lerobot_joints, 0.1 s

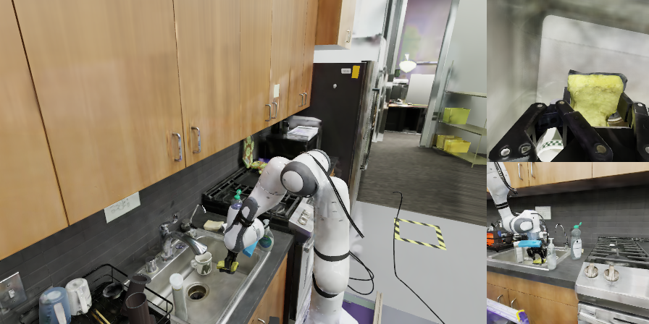R joints 13 5 -20 -152 10 165 -27, 450 -69 -17, 13 -1 -99, -18 98 -3, 54. Camera -107 814 880, 46 -82 -34, -87 -49 0
{"j1.pos": 12.8, "j2.pos": 4.9, "j3.pos": -19.9, "j4.pos": -152.5, "j5.pos": 10.3, "j6.pos": 165.3, "j7.pos": -26.6, "grip.pos": 63}

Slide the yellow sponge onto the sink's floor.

{"j1.pos": 4.7, "j2.pos": 15.0, "j3.pos": -8.3, "j4.pos": -151.6, "j5.pos": 27.9, "j6.pos": 175.6, "j7.pos": -42.2, "grip.pos": 15}
